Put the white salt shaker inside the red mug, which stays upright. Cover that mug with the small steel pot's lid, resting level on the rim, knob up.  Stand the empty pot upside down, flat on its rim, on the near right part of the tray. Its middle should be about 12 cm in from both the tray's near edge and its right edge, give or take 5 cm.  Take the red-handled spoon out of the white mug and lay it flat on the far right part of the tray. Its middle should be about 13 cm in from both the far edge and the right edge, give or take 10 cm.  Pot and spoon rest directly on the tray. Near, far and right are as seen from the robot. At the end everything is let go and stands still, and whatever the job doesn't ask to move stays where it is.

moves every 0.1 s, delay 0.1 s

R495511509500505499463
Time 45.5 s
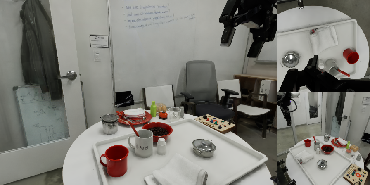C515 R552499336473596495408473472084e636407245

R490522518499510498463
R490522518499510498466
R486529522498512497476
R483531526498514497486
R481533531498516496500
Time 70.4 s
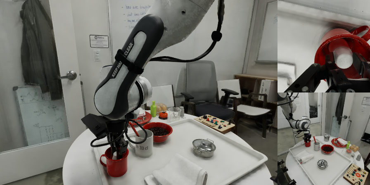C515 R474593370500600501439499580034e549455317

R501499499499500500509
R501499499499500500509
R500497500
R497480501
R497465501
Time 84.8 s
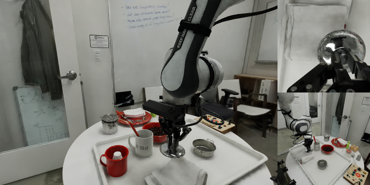C515 R524580367499600499437501578016e569425316

R464493495502504499490
R461494497502503499490
R459496499502503498490
R454496500502503498490
R460499502502503498490
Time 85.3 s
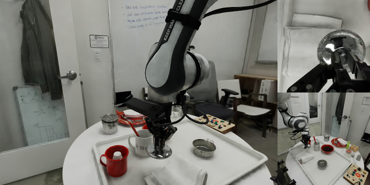C515 R510576363499600498437501578016e565426312

R457501503502503498490
R456503505502503498490
R451502507503503498490
R458503508503503498490
R456505510503502498490
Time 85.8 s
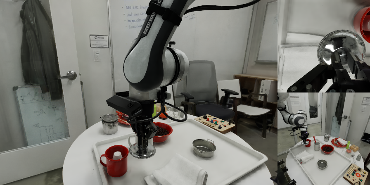C515 R495574360499600498438501578016e560429309

R454506513503502498490
R451506515503502498490
R457507515504502498490
R464512520504502498490
R472516524504502497490
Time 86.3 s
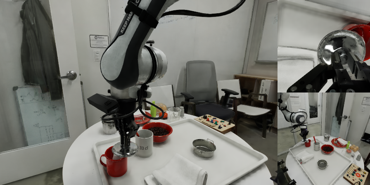C515 R481573361498600497438501578016e555435309

R477517526504502497490
R480517526504502497490
R483514522504502498490
R487515517503502498490
R491515513503502498490
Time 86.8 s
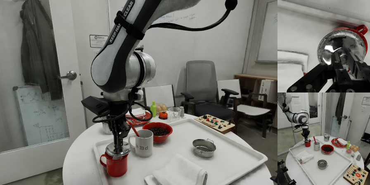C515 R476577366499600498438501578016e552441311

R493515511503502498490
R494515510503502498490
R494515509503502498490
R494515509503503498490
R494512509503503499490
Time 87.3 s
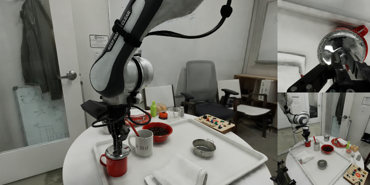C515 R476581367500600498438502578016e551444312

R494509509503502499490
R494507509503502499490
R494505509503502499490
R494505509503502499490
R495505508503502499490
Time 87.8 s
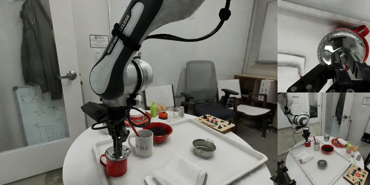C515 R475582367500600498438502579016e550446312

R496505508503502499490
R498505506503501499490
R499503504
hold
hold
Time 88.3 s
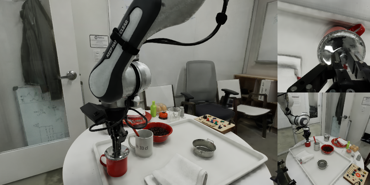C515 R474583370500600500440500580016e549448312

hold
hold
hold
hold
hold
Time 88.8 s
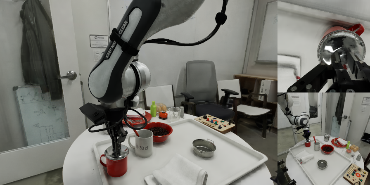C515 R474583369501600501439500580016e549448312

hold
R501500499500500500532
R501500499500500500532
R501500499500500500532
R501499500500500500522
R503484501500500501513
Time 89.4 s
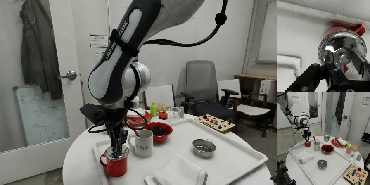C515 R474583369501600500439500579044e549447312

R506470501
R521468503501500501500
R536470503501500501500
R547475502502499501500
R554484500
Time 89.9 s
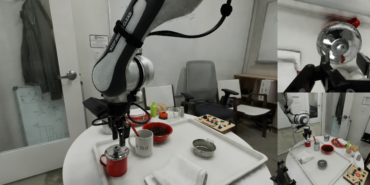C515 R479577372499600503441497581048e552442311

R557490499501497502500
R558493499500497502500
R545492498499497502500
R544492498499497502500
R543491499500497503500
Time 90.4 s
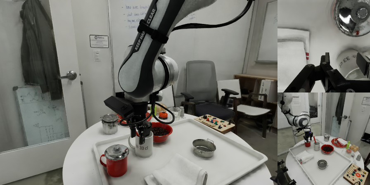C515 R497578374499600506441494580048e557434312

R547492499500497503500
R538492498499498503500
R539492498499498503500
R540492498499498504500
R545493499499498504500
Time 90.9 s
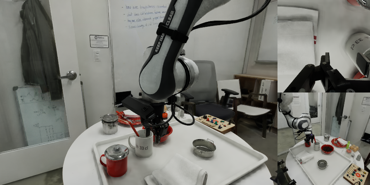C515 R511579377498600509440491580048e562430314

R535492497498498504500
R536492497498498504500
R537492498499498504500
R543493499499498504500
R534492497499498503500
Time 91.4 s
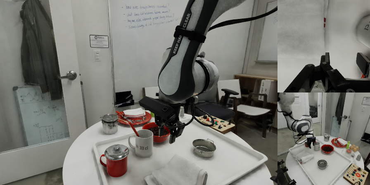C515 R526580378496599511440489579048e568427317

R536492498499498504500
R537492499500498504500
R542493500500498504500
R534493499500499503500
R536493500500499503500
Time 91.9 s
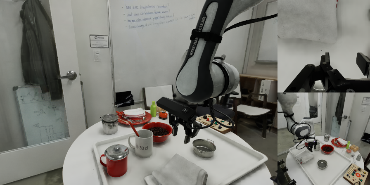C515 R541581380494599512440487579048e575425322

R537493501500498504500
R542493501501498504500
R534492501500498503500
R537492502501498503500
R537492502501498503500
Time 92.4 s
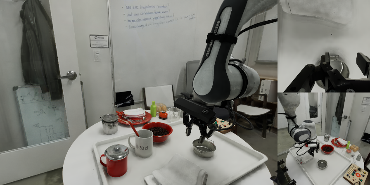C515 R554582381492599513440485579048e584424328

R542493502501498503500
R534493501501498502500
R535496502501498502500
R532499502501497502500
R531501502501497502500
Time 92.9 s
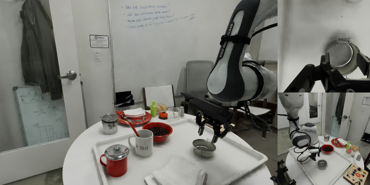C515 R568583383491598515441482579048e593424333

R529503503501497502500
R522503502501497502500
R514507501501497502500
R508509500501497502500
R505511500501497502500
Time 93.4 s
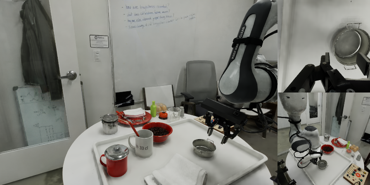C515 R576584384489598516441481579048e600425336

R504511500501497501500
R504510501501497501500
R503509503501497501500
R504509504500497501500
R504508506500497502500
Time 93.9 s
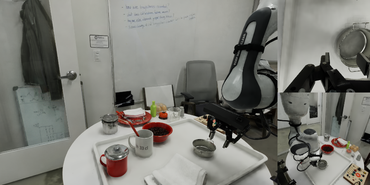C515 R578588382489598516441480578048e602428339

R503506507500497502500
R501503507501497502500
R500502506
R499501505
R498500505
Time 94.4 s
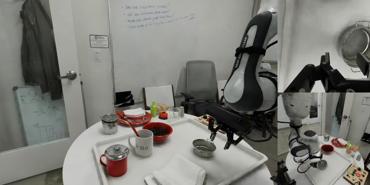C515 R579589383488598517440480578048e603430341

R499500505
R500500504
R501501502
hold
hold
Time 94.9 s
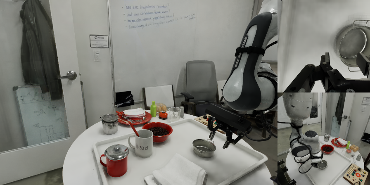C515 R579589384487598517439479576048e605431342

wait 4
R499510501
R498518502
R497524503
R497523503500501499500
R498522504
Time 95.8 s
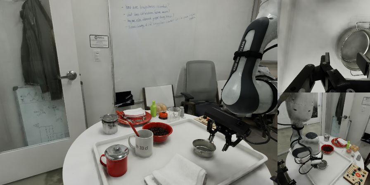C515 R578594384486598516439479577048e605434344

R498518505
R499515505
R501513505
R502512505
R502512505
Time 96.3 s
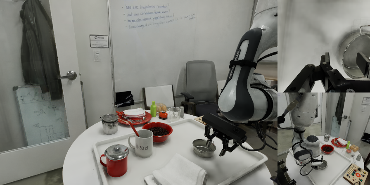C515 R576599384486598515440479577048e604440347

R503512504
R503510504
R503507503
R504504503
R504502503
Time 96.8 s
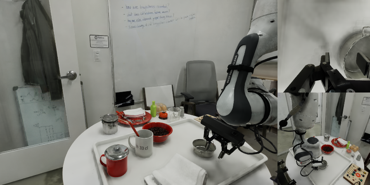C515 R576602385486598515440479577048e603442349

R504501503
R504501502
R504501501
R502501500
hold
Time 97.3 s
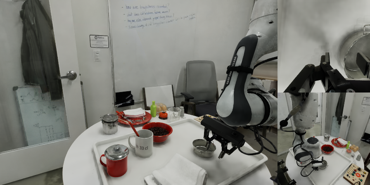C515 R577602386487598516439479576048e602443349

hold
hold
hold
hold
hold
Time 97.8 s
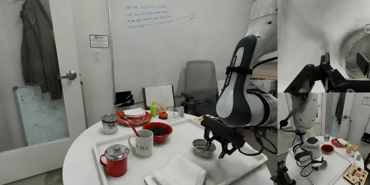C515 R577602386488598517439479577048e601443349

hold
R500499500500500500460
R499499500500500500460
R499499500500500500460
R499499500500500500465
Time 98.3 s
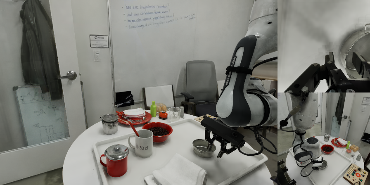C515 R577602386488598517440479577025e601443349

R500499500500500500475
R500499500500500500485
R500500500500500500492
R500500500500500500492
R500500500500500500492
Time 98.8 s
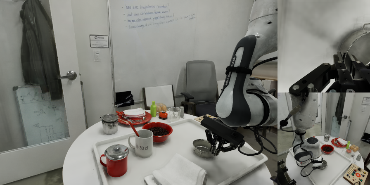C515 R577602386488598517440479577008e599441347

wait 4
R500483500499497496492
R501466500498494493492
R502457500496489487492
R503450498495486482492
R505454495494484479492
R505462493494484478492
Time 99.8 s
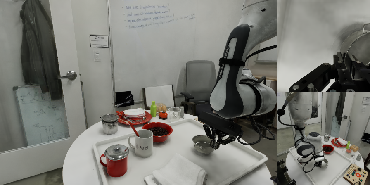C515 R578593388502599513429492570008e587434337

R508471491494484478492
R512478492494485478492
R515481496494485478492
R516483500494485477492
R516484503494485477492
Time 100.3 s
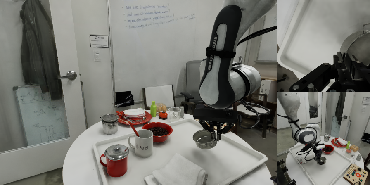C515 R577584386525596509416517552008e567429319

R517487505495485476492
R517489506495485475492
R517491507496485475492
R517493508496485474492
R517494508497485474492
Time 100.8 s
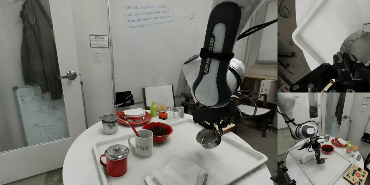C515 R579579385547588510415542532008e557432309

R517495509497485474492
R517495510497484474492
R517496511497484474492
R517496511497484473492
R517495512497483473492
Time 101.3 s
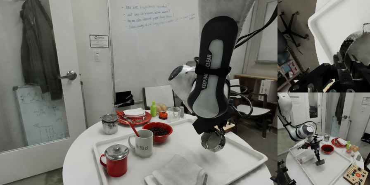C515 R582579385567573516425565513008e548441301

R516495512497483473492
R516494513496483473492
R515493513496482473492
R514494514496482473492
R514495514496482474492
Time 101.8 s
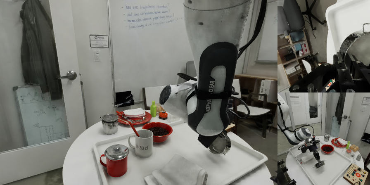C515 R584580385580553528446584495008e541452295

R512500513497487479492
R510504512498491484492
R508507511498494488492
R507507510498496491492
R507507508498497492492
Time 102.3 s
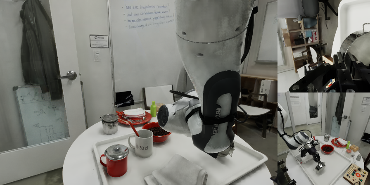C515 R586583387583541537460591488008e537462291

R506504507499498494492
R506504506499499495492
R506505505499499495492
R506505504499500496492
R506504504499500496492
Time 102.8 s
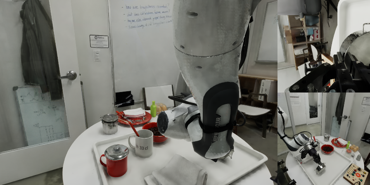C515 R586585388583539539463592486008e537465291

R507502504499500497492
R507501504499501497492
R507501503499501497492
R507501503499501497492
R507501503499501497492
R506501503
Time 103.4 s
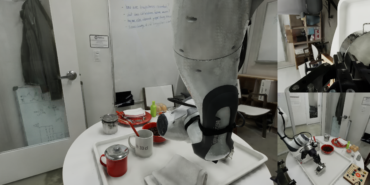C515 R586586388584538538465593486008e536466291

R504501503
R502501501
hold
R499501498
R499501497
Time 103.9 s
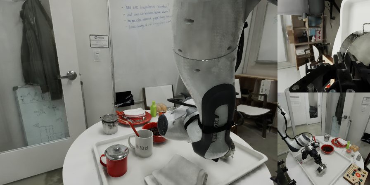C515 R588586389585537538466593485008e537467294

R499501498
R499501498
R499501498
R499501498500499501540
R499500498500499501540
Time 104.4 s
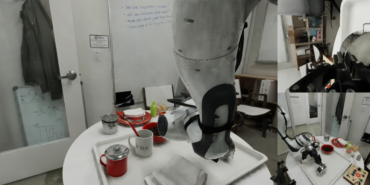C515 R588586389585536538466593486010e537467294

R499500498500499501540
R500497501500499501540
R490490497500501501540
R480485492499503502540
R481481491497508507537
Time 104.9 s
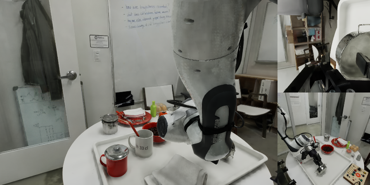C515 R586587388584538538465593486056e538465295

R485479491495514511527
R493480491493520515519
R500482493490523517509
R504483494489524519500
R504485493488524519500
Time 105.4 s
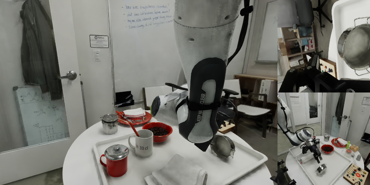C515 R582580388583552522449585492084e542454300

R501486490488523520500
R498487488488522520500
R496489487488522520500
R495490487488521520500
R495493488488521520500
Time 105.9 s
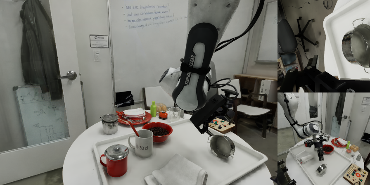C515 R584575388571570496430571502084e554441313

R495495490488521520500
R495497491489521520500
R495499493489520521500
R494501493489520521500
R493502493489520521500
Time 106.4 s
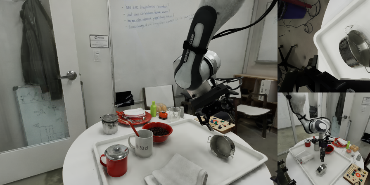C515 R586574388549583473418554518084e565434322

R493502494489520521500
R492502495490520521500
R492502495490520521500
R491502496490519521500
R491502496491519522500
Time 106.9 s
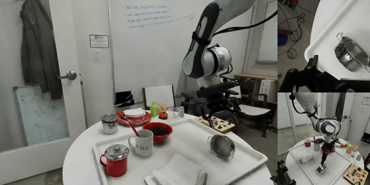C515 R587574388520588457415538536084e577432331

R490502497491519522500
R491502497491519522500
R490502498492519522500
R490502499492520522500
R490503500492520522500
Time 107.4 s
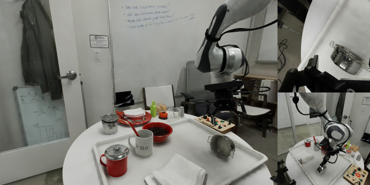C515 R588574388488585448420522556084e588433338

R492505501493520522500
R493508503493519522500
R496513504493519522500
R497517506493519522500
R499521507493520522500
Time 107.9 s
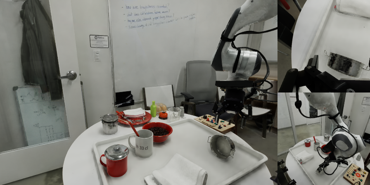C515 R590574388456574450433510574084e600435344

R500523508494519521500
R499520508496514516500
R498519508497512515500
R495516508497510513500
R494515508497510513500
